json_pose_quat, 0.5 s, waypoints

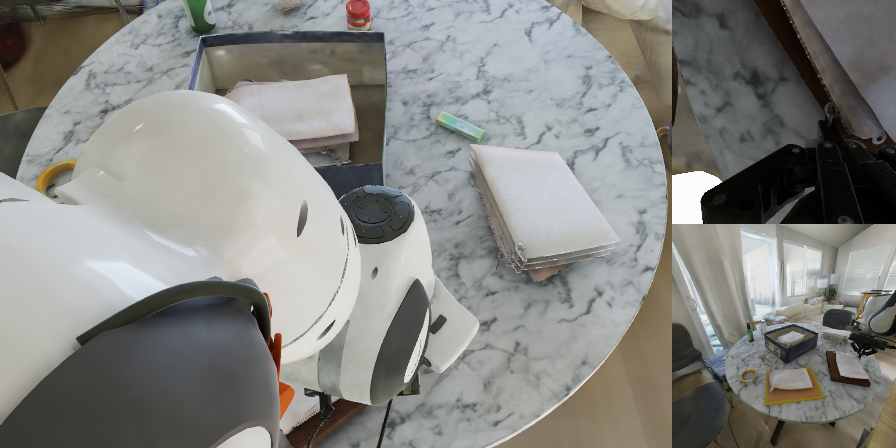R 315 -193 51, 0 -8 -100, 100 8 -1, 1. Camera -10 -192 869, 55 10 -83, 5 -99 -9
{"arm": {"position": [0.315, -0.193, 0.051], "rotation": [0.027, 0.678, 0.734, -0.030], "gripper": 0.001}}

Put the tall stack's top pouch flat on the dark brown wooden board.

{"arm": {"position": [0.330, -0.203, 0.054], "rotation": [0.035, 0.672, 0.739, -0.032], "gripper": 0.000}}
